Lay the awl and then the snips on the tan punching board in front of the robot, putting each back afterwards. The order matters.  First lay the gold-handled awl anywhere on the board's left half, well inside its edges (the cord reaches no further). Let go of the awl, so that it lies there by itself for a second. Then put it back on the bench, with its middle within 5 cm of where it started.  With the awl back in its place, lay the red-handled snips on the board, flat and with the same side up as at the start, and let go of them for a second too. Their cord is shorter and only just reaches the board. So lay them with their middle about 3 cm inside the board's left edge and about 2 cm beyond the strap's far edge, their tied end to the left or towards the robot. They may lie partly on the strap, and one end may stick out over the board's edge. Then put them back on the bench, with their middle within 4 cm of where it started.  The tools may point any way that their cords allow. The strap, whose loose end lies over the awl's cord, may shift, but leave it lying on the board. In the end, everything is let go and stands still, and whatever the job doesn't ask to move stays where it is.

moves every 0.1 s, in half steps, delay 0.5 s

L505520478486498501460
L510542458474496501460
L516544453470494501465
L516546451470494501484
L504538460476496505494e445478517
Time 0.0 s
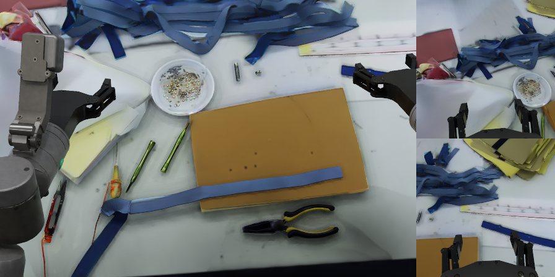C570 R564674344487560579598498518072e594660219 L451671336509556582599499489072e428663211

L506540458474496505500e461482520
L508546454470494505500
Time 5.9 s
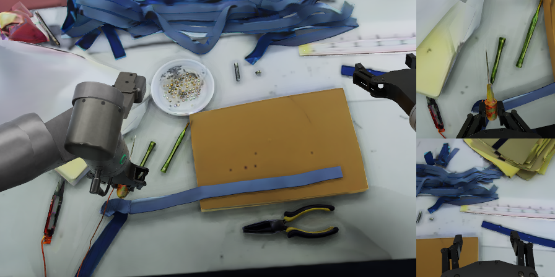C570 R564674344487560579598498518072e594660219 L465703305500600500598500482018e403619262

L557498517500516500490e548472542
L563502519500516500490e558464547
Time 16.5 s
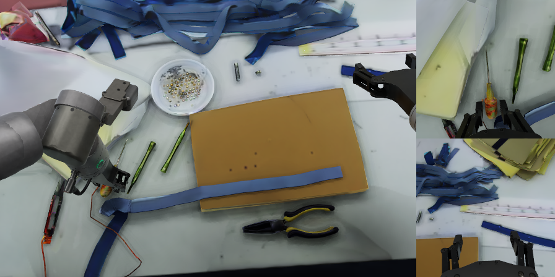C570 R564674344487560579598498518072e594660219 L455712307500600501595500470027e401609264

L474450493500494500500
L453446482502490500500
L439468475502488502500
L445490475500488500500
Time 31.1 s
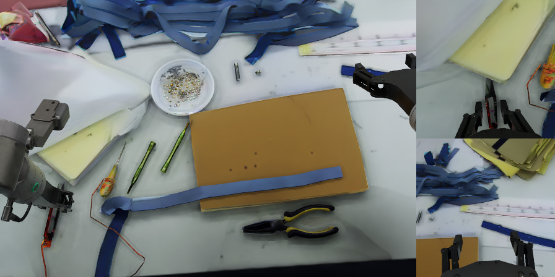C570 R564674344487560579598498518072e594660219 L433713298500600501599500484029e392598252

L500442502
L502440506
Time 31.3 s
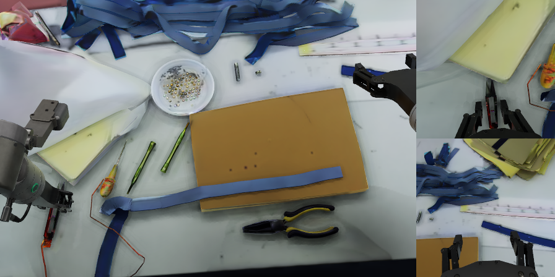C570 R564674344487560579598498518072e594660219 L433713298500600501599500484029e392598252

L502444504
L500468504
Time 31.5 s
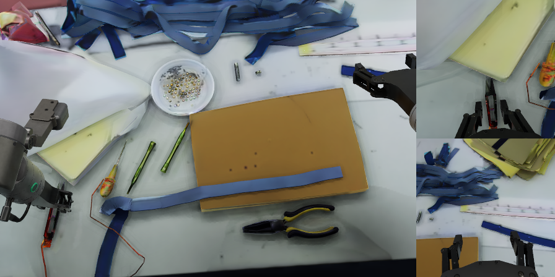C570 R564674344487560579598498518072e594660219 L433711298500600500599500484029e391597251

L500490504
hold
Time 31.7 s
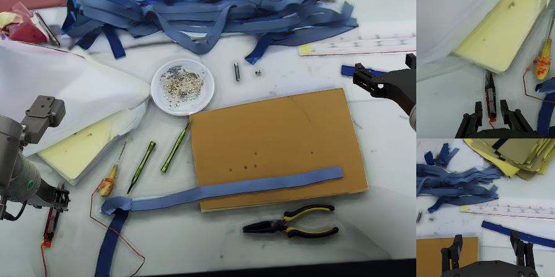C570 R564674344487560579598498518072e594660219 L433706298500600500599500484029e390596249

hold
hold
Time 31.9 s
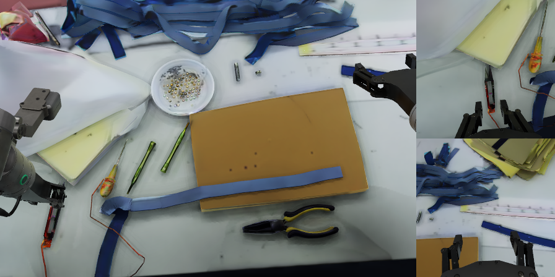C570 R564674344487560579598498518072e594660219 L433702298500600500599500484029e390594248

hold
hold
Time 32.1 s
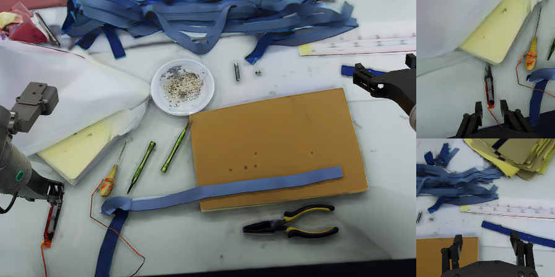C570 R564674344487560579598498518072e594660219 L433698298500600500599500484029e389593246

hold
hold
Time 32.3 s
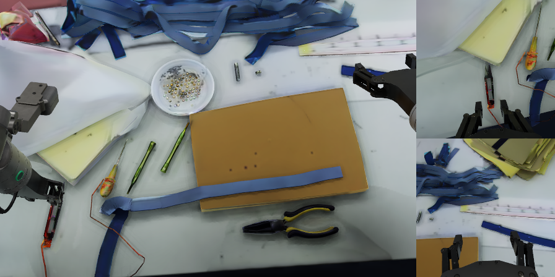C570 R564674344487560579598498518072e594660219 L433698298500600500599500484029e389593246

hold
hold
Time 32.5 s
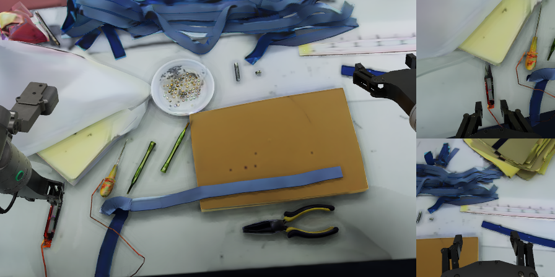C570 R564674344487560579598498518072e594660219 L433698298500600500599500484029e389593246

hold
hold
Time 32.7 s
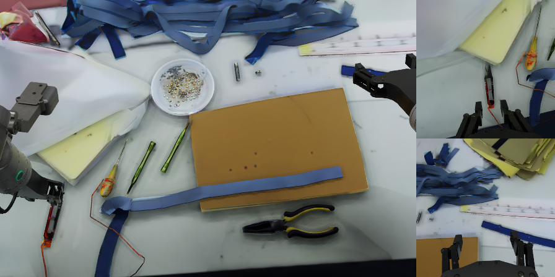C570 R564674344487560579598498518072e594660219 L433698298500600500599500484029e389593246

hold
hold
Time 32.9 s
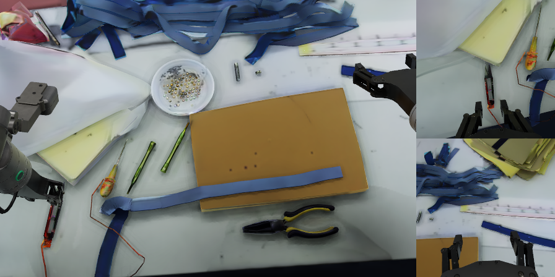C570 R564674344487560579598498518072e594660219 L433698298500600500599500484029e389593246

done
